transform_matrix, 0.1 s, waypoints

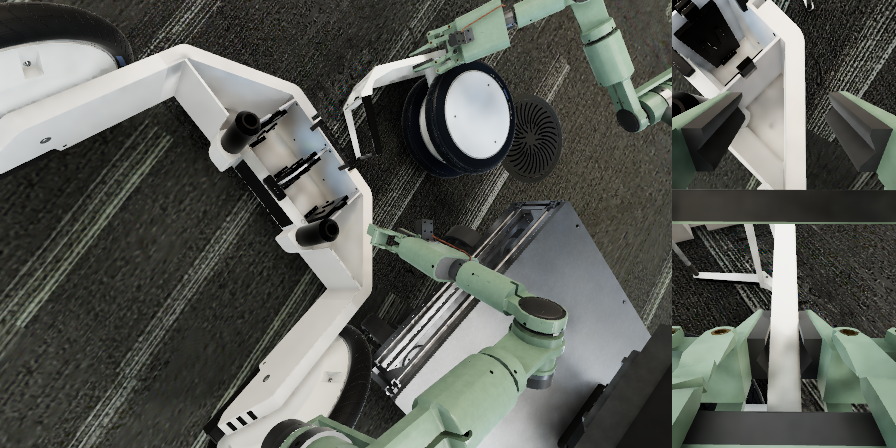R 594 -320 143, 25 60 -76, 93 -38 1, 16. L 378 46 243, 29 -6 -95, -75 -64 -19, 61. Camera 624 264 873, -24 -22 -94, -62 -71 33
right matrix: 0.281 0.926 0.254 0.594 0.702 -0.378 0.603 -0.320 0.654 0.009 -0.756 0.143; gripper: 0.016
left matrix: 0.598 -0.746 0.294 0.378 -0.768 -0.638 -0.055 0.046 0.229 -0.193 -0.954 0.243; gripper: 0.061

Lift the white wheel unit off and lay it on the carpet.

right matrix: 0.288 0.924 0.253 0.595 0.699 -0.383 0.604 -0.319 0.655 0.003 -0.756 0.143; gripper: 0.000
left matrix: 0.594 -0.748 0.297 0.378 -0.772 -0.634 -0.052 0.046 0.227 -0.198 -0.954 0.243; gripper: 0.062
